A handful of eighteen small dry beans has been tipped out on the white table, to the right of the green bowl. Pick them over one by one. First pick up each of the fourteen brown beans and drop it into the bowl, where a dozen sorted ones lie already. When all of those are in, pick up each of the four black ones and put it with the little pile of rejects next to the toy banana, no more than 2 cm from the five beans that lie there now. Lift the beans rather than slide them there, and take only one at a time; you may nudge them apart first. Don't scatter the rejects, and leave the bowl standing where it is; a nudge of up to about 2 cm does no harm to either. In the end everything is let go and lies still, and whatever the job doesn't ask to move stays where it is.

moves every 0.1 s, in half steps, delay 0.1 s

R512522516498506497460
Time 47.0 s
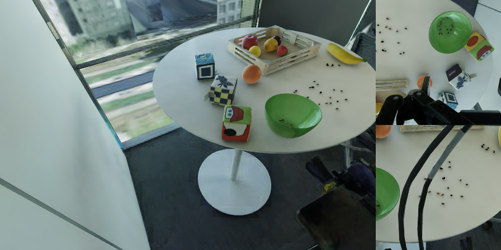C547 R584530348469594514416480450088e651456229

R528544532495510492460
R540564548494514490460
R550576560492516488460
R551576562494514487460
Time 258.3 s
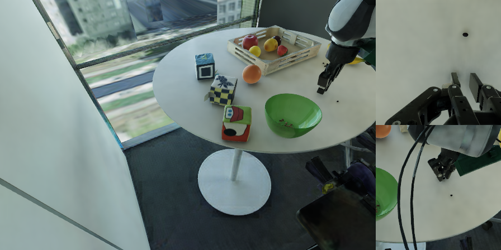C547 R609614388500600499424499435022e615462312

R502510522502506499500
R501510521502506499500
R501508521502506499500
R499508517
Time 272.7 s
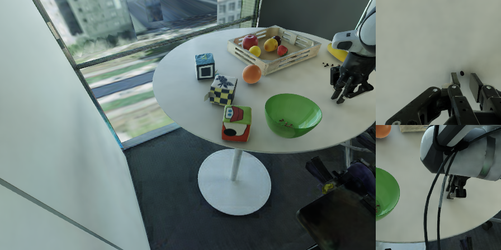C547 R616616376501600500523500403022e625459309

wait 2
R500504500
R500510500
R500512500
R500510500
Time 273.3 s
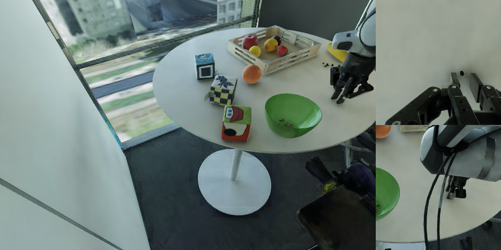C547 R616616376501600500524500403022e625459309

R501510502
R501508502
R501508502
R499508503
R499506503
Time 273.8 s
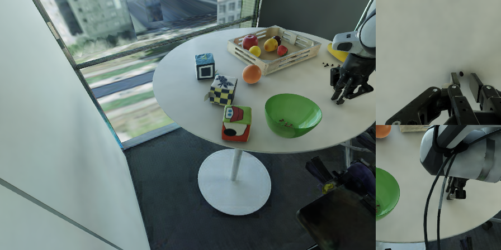C547 R616616376501600500523500403022e625459310

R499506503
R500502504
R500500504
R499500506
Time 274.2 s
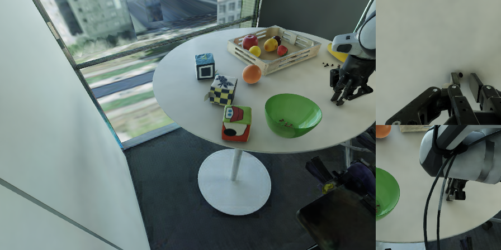C547 R616617376501600500524500403022e625459310

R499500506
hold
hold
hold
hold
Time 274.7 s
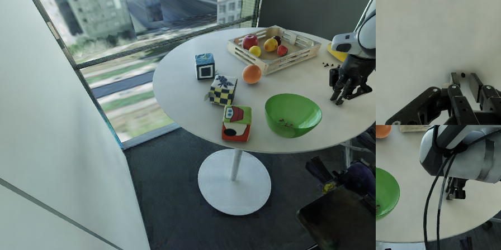C547 R616617376501600501524500403022e625459311

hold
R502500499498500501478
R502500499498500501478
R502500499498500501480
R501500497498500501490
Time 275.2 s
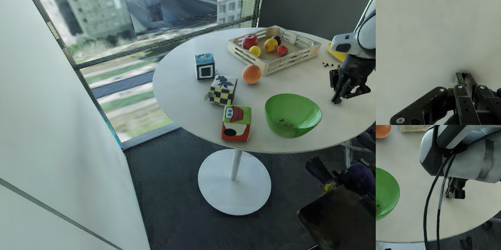C547 R616617377501600500524500403007e625460311

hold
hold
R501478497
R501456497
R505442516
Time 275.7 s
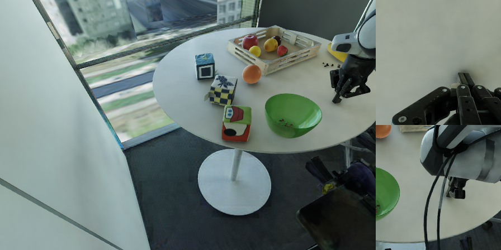C547 R617617377501600500523500403004e625459310

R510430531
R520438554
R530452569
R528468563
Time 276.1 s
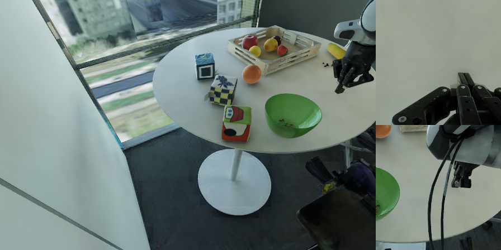C547 R619610383501600500522500403004e627457308

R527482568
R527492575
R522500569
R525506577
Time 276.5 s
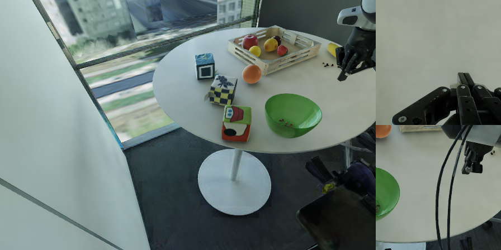C547 R624605393501600501522501402004e629459310

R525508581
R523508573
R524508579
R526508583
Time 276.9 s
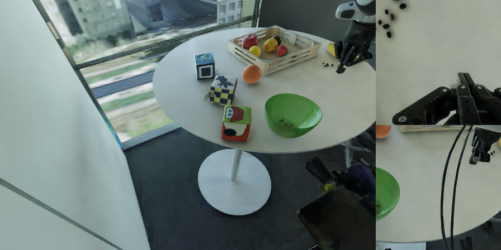C547 R628605404501600501522501403004e630463315

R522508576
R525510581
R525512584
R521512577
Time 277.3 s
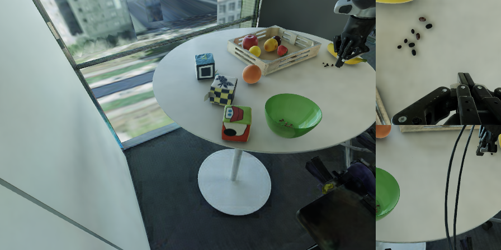C547 R633606415501600501522500402004e632468321

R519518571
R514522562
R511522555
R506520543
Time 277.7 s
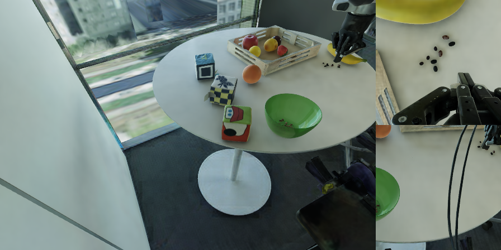C547 R637607424501600501522500402004e633474327

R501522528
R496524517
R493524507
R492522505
